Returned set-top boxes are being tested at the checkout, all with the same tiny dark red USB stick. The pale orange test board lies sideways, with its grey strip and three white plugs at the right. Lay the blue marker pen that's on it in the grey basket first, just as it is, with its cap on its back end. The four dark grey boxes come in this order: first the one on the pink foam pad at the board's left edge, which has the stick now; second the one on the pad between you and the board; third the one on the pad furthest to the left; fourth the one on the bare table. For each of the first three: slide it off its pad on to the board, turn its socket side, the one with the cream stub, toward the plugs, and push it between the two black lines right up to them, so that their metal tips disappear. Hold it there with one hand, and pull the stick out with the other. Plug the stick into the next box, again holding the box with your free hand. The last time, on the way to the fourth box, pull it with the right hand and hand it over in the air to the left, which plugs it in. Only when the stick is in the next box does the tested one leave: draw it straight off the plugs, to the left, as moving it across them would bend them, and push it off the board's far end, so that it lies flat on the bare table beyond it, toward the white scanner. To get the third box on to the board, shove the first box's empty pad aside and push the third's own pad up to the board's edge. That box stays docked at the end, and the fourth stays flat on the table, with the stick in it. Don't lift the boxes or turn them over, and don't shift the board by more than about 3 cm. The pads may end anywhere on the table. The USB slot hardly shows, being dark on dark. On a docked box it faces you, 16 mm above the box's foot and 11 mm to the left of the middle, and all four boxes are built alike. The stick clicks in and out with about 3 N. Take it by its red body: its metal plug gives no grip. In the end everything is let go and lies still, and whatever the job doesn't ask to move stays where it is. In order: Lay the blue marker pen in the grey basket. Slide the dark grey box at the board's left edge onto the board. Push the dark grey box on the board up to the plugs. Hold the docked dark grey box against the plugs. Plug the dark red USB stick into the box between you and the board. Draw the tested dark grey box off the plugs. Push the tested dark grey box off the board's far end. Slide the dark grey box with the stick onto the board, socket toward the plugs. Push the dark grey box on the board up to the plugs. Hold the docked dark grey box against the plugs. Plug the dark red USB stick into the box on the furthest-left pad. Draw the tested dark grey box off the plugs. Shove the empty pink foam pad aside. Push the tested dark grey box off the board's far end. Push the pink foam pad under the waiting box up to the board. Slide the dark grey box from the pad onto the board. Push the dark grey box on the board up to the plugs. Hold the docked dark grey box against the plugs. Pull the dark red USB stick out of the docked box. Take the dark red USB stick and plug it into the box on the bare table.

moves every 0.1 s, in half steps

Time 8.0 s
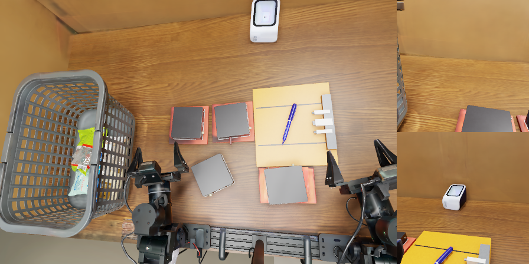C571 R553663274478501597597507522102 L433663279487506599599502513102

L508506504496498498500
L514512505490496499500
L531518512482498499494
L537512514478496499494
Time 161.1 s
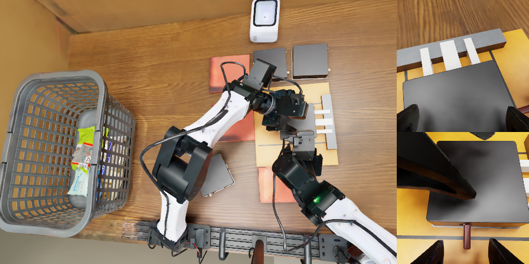C571 R527700282500571570600500501037 L530697300574564480473501404068

L482514499
L484512499
L490508499
L496504498
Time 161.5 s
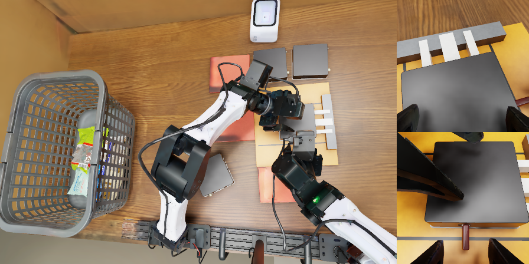C571 R528700282501571571600499500037 L528699300574564480473500404068

L498502496
hold
hold
hold
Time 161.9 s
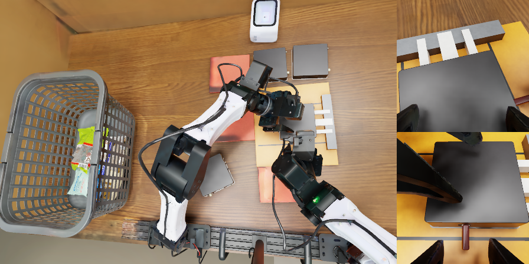C571 R528700282501571571600499500037 L528699300574564479473500404068

hold
R504512500498502500500 L502516498500500502500
R508524500496502498500 L502532496
R508532498496502498494 L498542494498500508500
R506532498498502498494 L491546490495498512500
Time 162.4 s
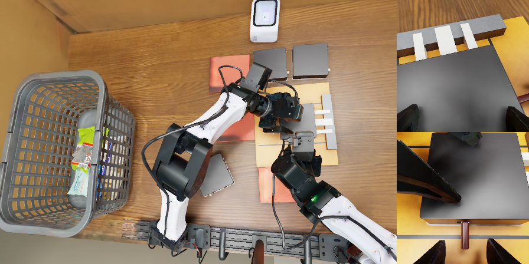C571 R528703282501571570600499499033 L528702300574564479473500404068

R504526502500502500495 L494532492497498512500
R502522504500502502500 L494532492497498512500
R502512504 L494532494497498512500
R504506502 L494532494497498512500
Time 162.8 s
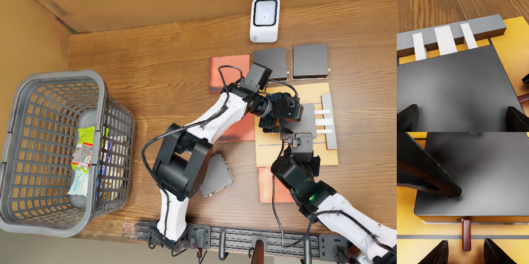C571 R527707282501571570600500499029 L528702300574564479473500404068

R504502502 L494532494497498510500
L494532496497498510500
L492530496497496510500
L492530498499496510500
L492528496497496510500
L492528496497496510500
L492528496497496510500
L492528496497496510500
L492528496497496510500
L492528496497496510500
L492528496497496510500
L492528496497496510500
L492528496497496510500
R500500500500500500481 L492528496497496510500
R500500500500500500481 L492528496497496510500
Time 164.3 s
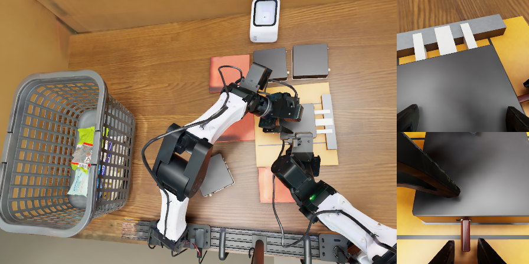C571 R528707282501571570600500499015 L528702300574564479473500404068

R500500500500500500491 L492528496497496510500
L492528496497496510500
L492528496497496510500
L492528496497496510500
R500500500500500500490 L492528496497496510500
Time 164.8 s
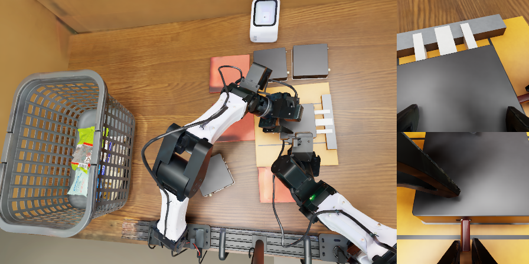C571 R527707282501571570600500499009 L528702300574564479473500404068

R500500500500500500490 L492528496497496510500
R502500500502500498495 L492528496497496510500
R502500500502500498495 L492528496497496510500
R502500500500500498495 L492528496497496510500
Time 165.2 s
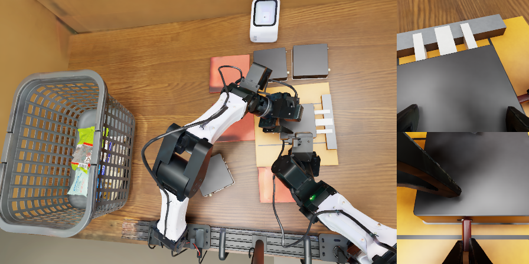C571 R527707282500571570600501499006 L528702300574564479473500404068

R497494490502500500495 L492528496497496510500
R495488478 L492528496497496510500
R499488472504502502495 L492528496497496510500
R498486470 L492528496497496510500
